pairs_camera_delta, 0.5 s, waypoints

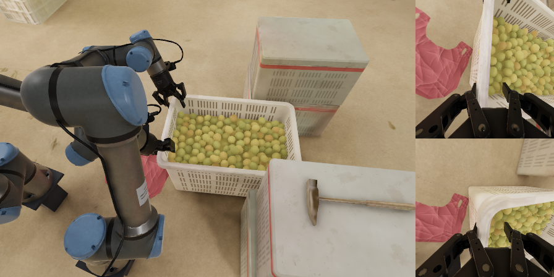R -129 -133 1060, 37 74 56, 92 -22 -32, 56. L -155 49 928, 37 26 89, 92 -22 -32, 56. Camera 1073, 0 -57 -82

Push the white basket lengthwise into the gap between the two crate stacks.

R: position x=-10 y=-7 z=+3 rotation rx=+0.1 ry=+0.3 rz=-0.3 grip=-1 | L: position x=+1 y=-1 z=-1 rotation rx=+0.0 ry=+0.1 rz=-0.1 grip=+1
